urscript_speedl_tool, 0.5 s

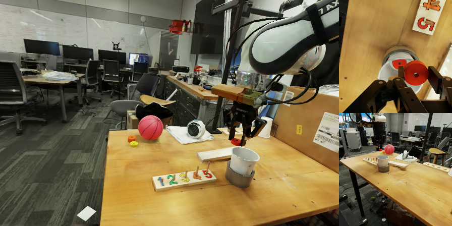R 246 228 482, 2 100 0, -56 1 83, 35. Camera 387, 3 32 95, 99 -11 0

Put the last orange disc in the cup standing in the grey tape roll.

speedl(in_tool([-0.038, -0.015, 0.009, 0.00, 0.00, 0.01]), a=5)
rq_move(254)
